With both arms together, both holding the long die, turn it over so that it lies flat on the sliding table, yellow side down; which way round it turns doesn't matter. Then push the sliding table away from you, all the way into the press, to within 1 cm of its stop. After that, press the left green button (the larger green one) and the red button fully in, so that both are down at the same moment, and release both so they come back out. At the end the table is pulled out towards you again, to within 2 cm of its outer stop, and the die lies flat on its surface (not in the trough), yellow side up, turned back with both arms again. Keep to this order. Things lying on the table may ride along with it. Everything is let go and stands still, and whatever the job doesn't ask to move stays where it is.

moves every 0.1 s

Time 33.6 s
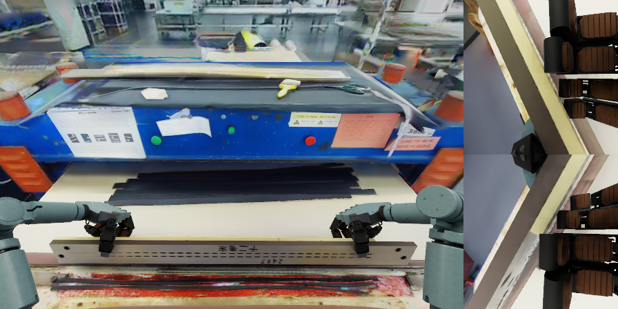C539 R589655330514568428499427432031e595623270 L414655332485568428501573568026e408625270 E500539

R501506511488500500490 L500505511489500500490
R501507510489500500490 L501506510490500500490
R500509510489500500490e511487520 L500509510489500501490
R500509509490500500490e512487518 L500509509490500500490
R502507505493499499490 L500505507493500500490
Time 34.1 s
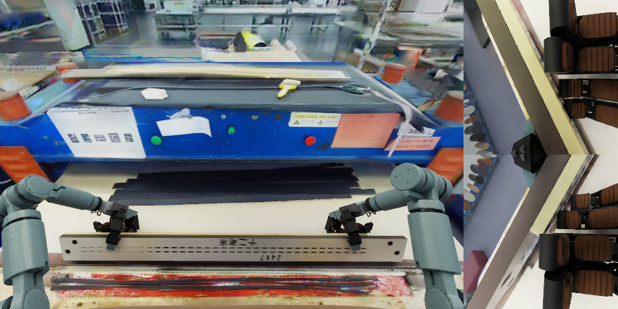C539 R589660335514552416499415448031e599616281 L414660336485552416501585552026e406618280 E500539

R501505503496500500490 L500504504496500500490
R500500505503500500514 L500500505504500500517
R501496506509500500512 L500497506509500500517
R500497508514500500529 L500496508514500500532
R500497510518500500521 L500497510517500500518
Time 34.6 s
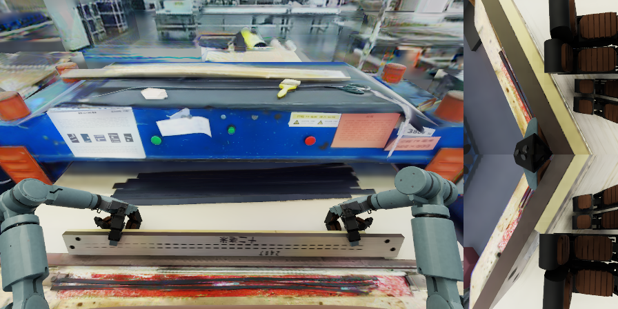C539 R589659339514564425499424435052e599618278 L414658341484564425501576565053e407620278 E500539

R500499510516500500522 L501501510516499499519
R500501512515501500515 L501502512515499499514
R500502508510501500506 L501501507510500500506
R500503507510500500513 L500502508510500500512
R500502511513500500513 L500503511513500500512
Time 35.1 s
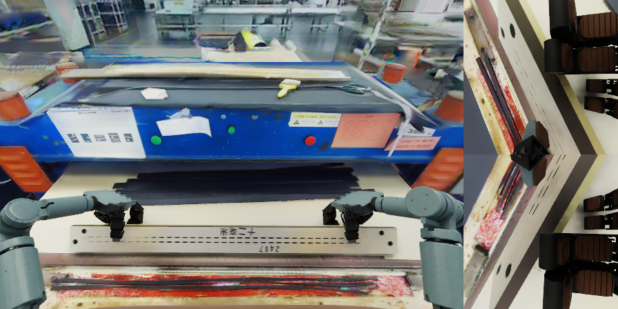C539 R590659345515582444499444417078e598624268 L414659347484582444501556583077e410625269 E500539

R500502508510500500506 L500503508510500500506
R500503506510500500513 L500503506510499499513
R500503508513500500512e503509478 L501503508513499499512
R500504506510501500506e504507480 L501503507511500499505
R500502504513501501515 L500502504512500499515
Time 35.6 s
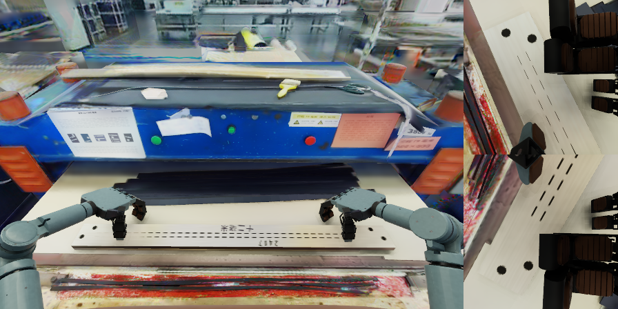C539 R589659350514592464499464407095e598628258 L414659352484592465501536593094e412629259 E500539

R500499503517500502514 L500500503516499498514
R500495498512501503506 L501495498512499496506
R500491495507501503500 L502490494507499495500
R500488496507501502500 L500488496507499497500
R501489496506501502500 L500490496506499498500
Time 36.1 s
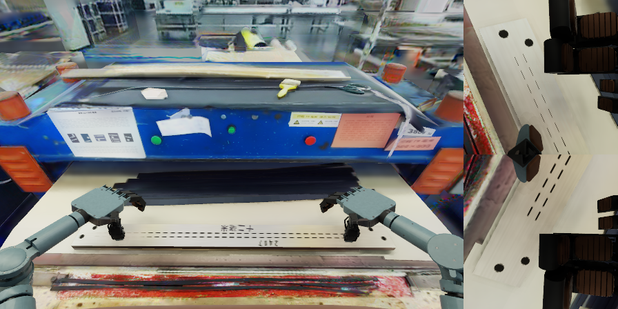C539 R589655349510598484499484401104e599631247 L414655351490598484502516599103e414631250 E500539

R500492497505500502500 L500492497505499498500
R500493498504500502500 L500493498504500498500
R500497498 L500497498
hold
hold
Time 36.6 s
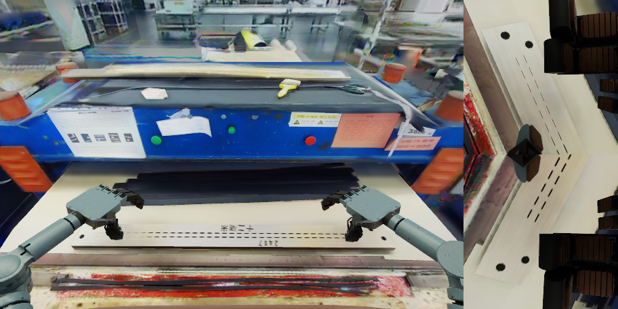C539 R589652349507599488499488401104e599631243 L414652350493599489502512599103e414631247 E500539

hold
R501501494501500500492 L500500494501500500491
R500501488502500500492 L500501488501500499492
R500501485 L500502486501500499500
R500501486501500501500 L500501487502499499500
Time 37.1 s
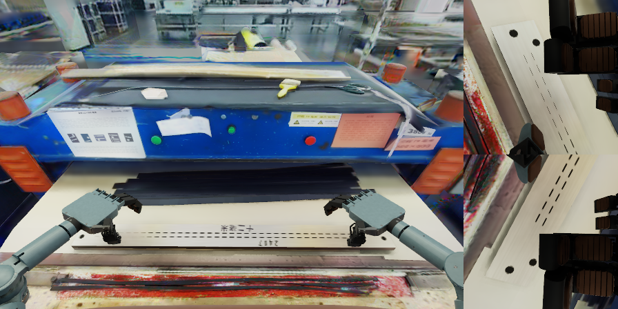C539 R589653344507599490499490400098e600631238 L414652346493599491502509600097e415632243 E500539

R500502487502500502490 L500501486501499499490
R500502486501501501490 L500502486501500499490
R500502486501501501500 L499502486
R500501487 L500502486501500499500
R500502486501500501490 L500501487502500499491
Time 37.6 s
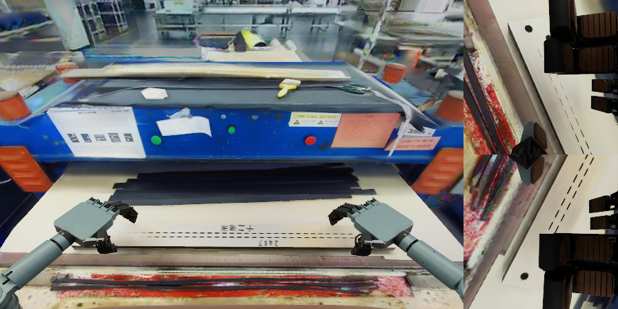C539 R589653337505600493499493400085e600631228 L414653339495600494502506600084e416632235 E500539

R500501486502500501490 L500501486501500499491
R500502486 L500502486501500499500
R500502487501500501500 L499502487
R500501486502500501491 L500501486501500499490
R500501485501500501491 L500501486502500499490
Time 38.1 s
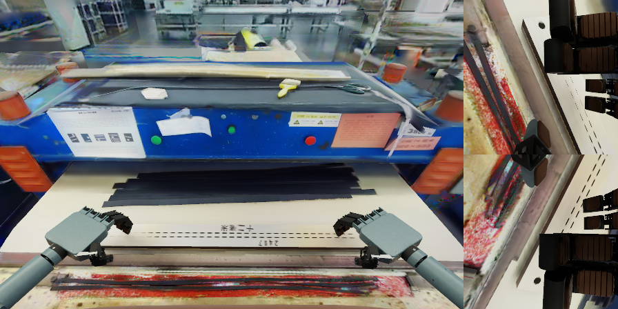C539 R589653330503600497499497400071e601629219 L414653331496600497502503600069e418631227 E500539

R500502486501500501500 L500502486
R500502487 L500502487501500499500
R500502486501500501494 L500502487502500499494
R500502486502500501494 L500502486501500499494
R500503486 L500502485501500499500
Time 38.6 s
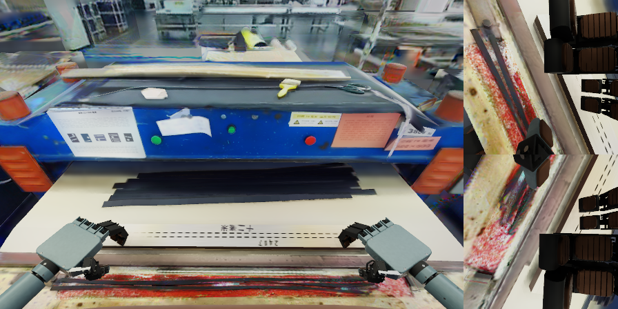C539 R589654322502600500499500400063e602626210 L414654324498600500502500600062e420630221 E500539

R499502486501500501500 L500502486
R499502486 L500503487500499499500
R500504486 L500504486501499499500
R500504486501500500500 L500504486
R500503487 L500503487501500499500
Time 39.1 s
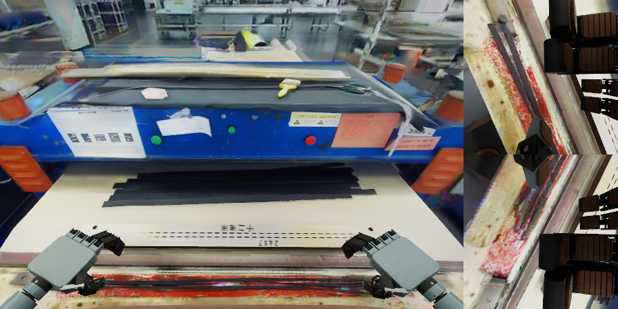C539 R589656315502600502499502400063e602622202 L414655317499600502501498600062e422627214 E500539

R500504487 L500503487
R500504487501501501500 L500504486
R500504486 L500504486
R499504486 L500504487501500500500
R499504487500500500500 L500504487
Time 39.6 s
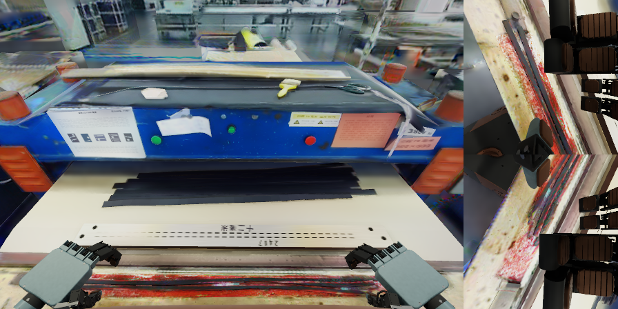C539 R589657308502600504498504400063e600619195 L414657310499600504502496600062e424625209 E500539

R500504486 L500505486
R500504486501500501500 L500505487501500500500
R500504486 L500504487
R500505486 L500504486
R500505487501500500500 L500504486
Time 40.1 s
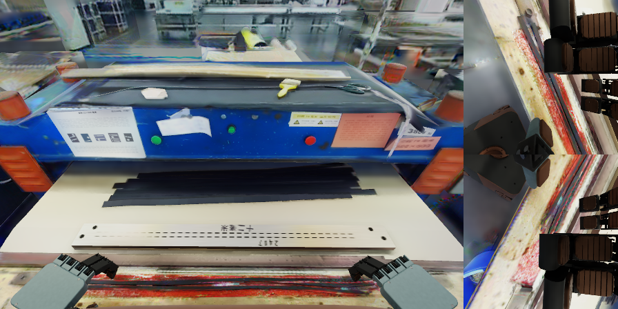C539 R589659301501600506499506400063e598615191 L414659303499600505502495600062e426622205 E500539

R500504487 L500504486501500500500
R499504487 L500504487
R499504487 L500504487
R500504486501500500500 L500504487501500499500
R500504486 L500504486
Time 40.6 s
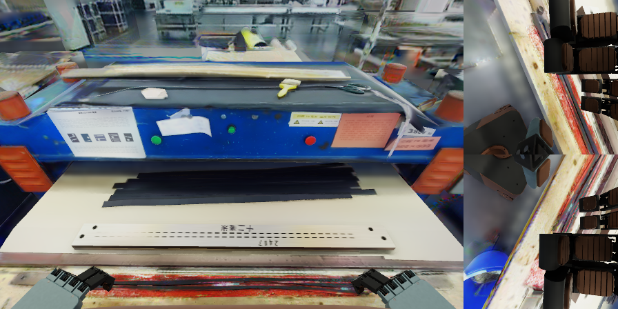C539 R588661294502600508499508400064e594611187 L414661296499600508502492600062e427620201 E500539

R500504487 L500504487
R500504488501500501500 L499504487
R500504487 L499505487501500500500
R500505486 L500505487
R500505488 L501504488
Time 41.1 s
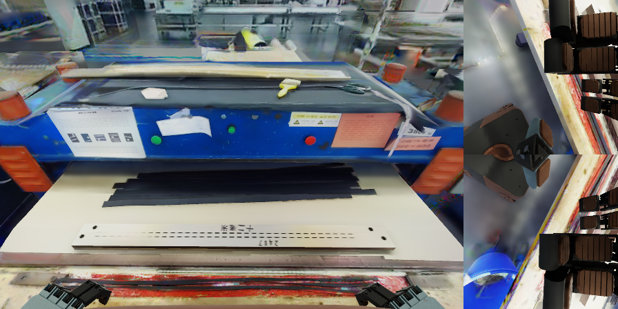C539 R588663287501600509499509400064e592609184 L414663289499600509502491600062e428617198 E500539

R500506489 L500505488
R499507488501501500500 L500507488
R499507487 L500507488501500500500
R500506488 L500506489
R500507490 L500507489
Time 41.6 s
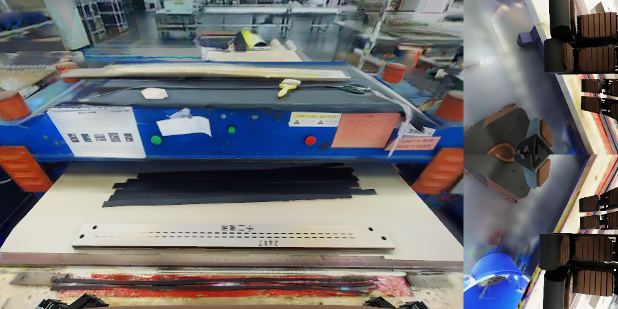C539 R588667281501599510499510401064e590607183 L414666283499600510502490599062e428616195 E500539

R500508489 L500508489
R500508489 L500509489
R500508490 L500508489
R500509491 L500509490
R500511491 L500511491
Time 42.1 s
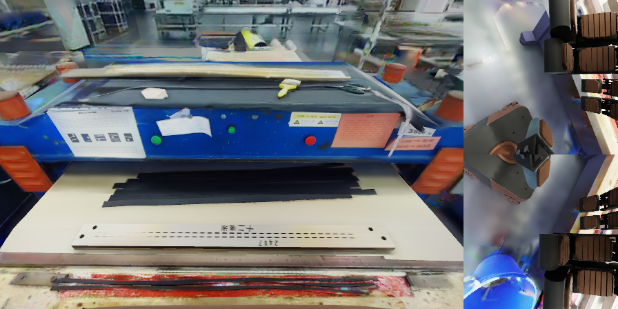C539 R588672275501600510499510400064e589607183 L414671277499600510501490600062e428615194 E500539

R500511491 L500511492
R500510492 L500510492
R499512496 L500511496
R499513500 L500513500
R500513502 L500514501
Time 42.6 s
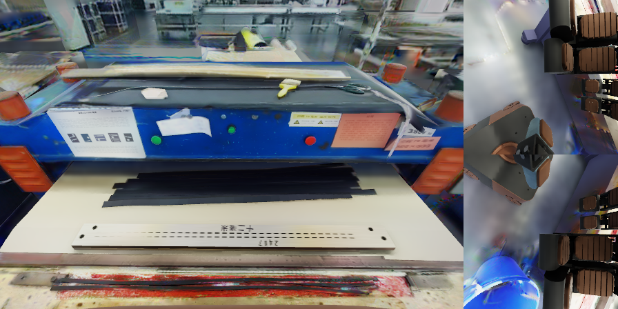C539 R588678273501600510498510400064e589609185 L414678275500600510501490600062e426617195 E500539

R500513502 L500513501
R500508507 L500508507
R500503512 L500503512
R501501510 L500500510
R500500506 L500500507
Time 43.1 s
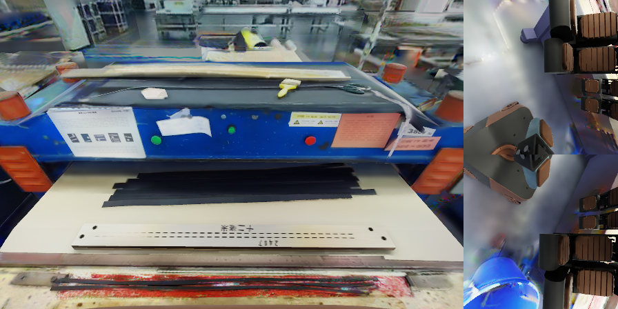C539 R588681276500600510498510400062e590612188 L414680278500600510501490600061e425619198 E500539

R500500506 L500500506
R500500506 L500500506
R500499506 L500500506
R500499506 L500499506
R500500504 L499500503
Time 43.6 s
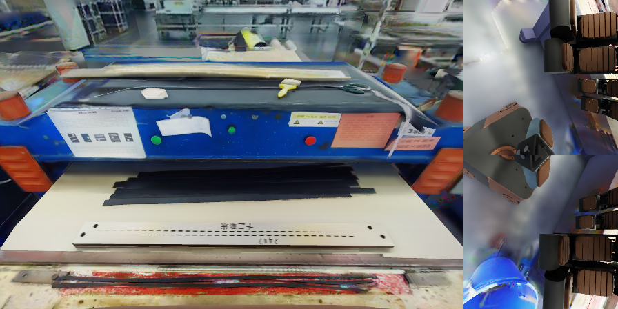C539 R588681279500600509498509400060e590613189 L414680281500600510502490600059e425620200 E500539

L500500502
R500500507 L500499507
R500500512 L500500512
R500499514 L500500515
R500499514 L500499514
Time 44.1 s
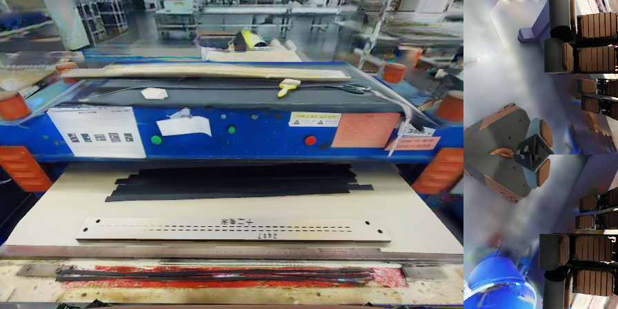C539 R588681284500600509498509400060e590615192 L414680286500600509502491600058e425621202 E500539

R500499514 L500499514
R501499515 L500499514
R501499515 L500499514
R500499514 L499499514
R500499513 L500499513
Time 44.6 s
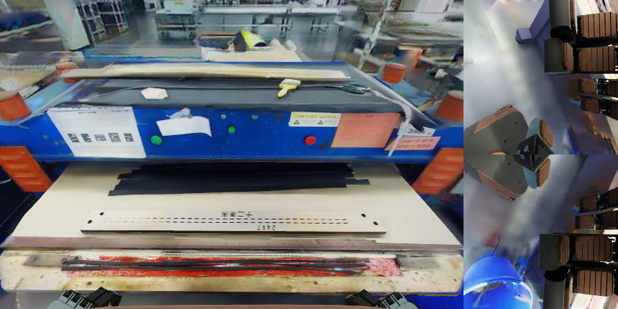C539 R588680292500600509498509400060e590618195 L414680294500600509502491600058e424623206 E500539

R500499514 L500500513
R500499515 L500499514
R500499515 L500499515
R500499514 L500499514
R501499514 L500499514
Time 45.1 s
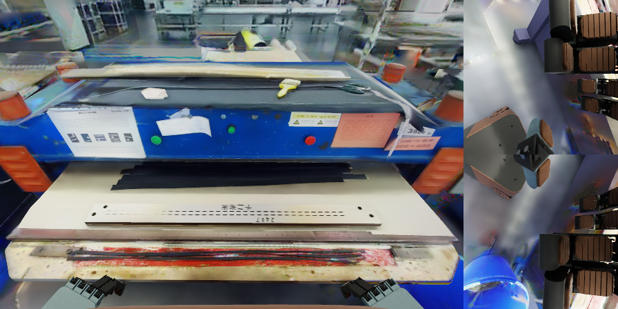C539 R588680299500600509498509400059e591621200 L414680301500600509501491600058e424625210 E500539

R501499514 L500499514
R500499513 L500499513
R500500513 L500499513
R500500514 L500500514
R500499514 L500500514
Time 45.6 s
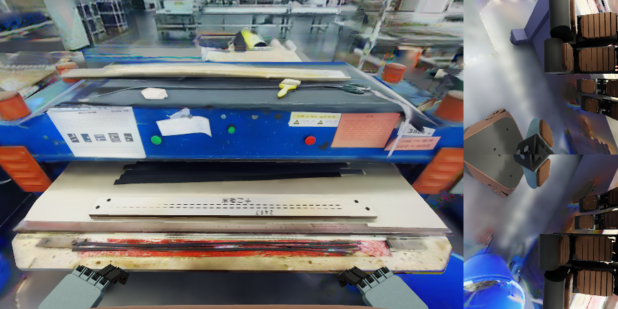C539 R588680306500600509498509400059e592623204 L414679308500600510502490600058e423627215 E500539

R500499515 L500499514
R500499514 L500499514
R501499514 L500499514
R501499514 L500499514
R500499513 L500499513
